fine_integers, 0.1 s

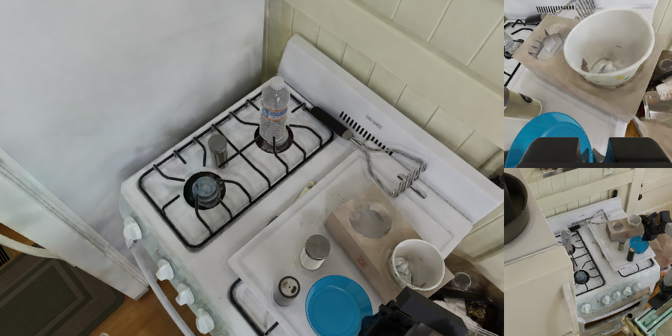R 320 -121 107, 66 27 -70, 14 -96 -24, 3. Camera 148 9 815, 38 27 -88, 58 -82 1
32021,-12076,10737,-26659,-580,-10495,335

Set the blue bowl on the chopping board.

32258,-12252,9071,-26591,-546,-10344,0
